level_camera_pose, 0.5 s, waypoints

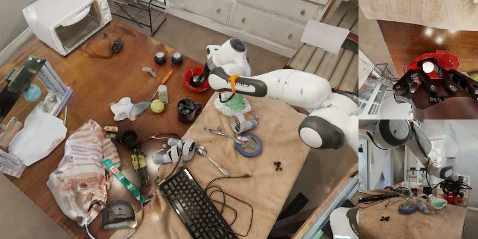R 102 1020 762, -36 91 21, -51 0 -86, 41. Camera 1046, 0 89 46, 100 0 0
R525755440464591521449500414041

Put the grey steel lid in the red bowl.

R525755439466592520449500414001
